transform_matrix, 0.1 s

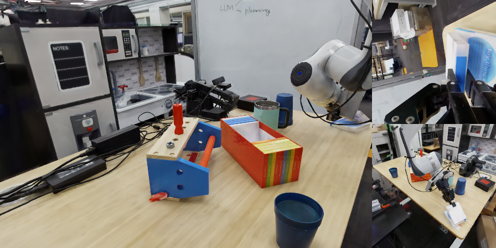R 384 -438 71, -30 -81 -50, 17 47 -87, 15. Camera 302 567 360, 61 -70 -36, -76 -64 -5
matrix: -0.938 0.167 -0.304 0.384 0.347 0.470 -0.812 -0.438 0.007 -0.867 -0.498 0.071; gripper: 0.015

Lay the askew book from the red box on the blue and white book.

matrix: -0.938 0.172 -0.302 0.383 0.348 0.474 -0.809 -0.437 0.004 -0.863 -0.504 0.073; gripper: 0.055
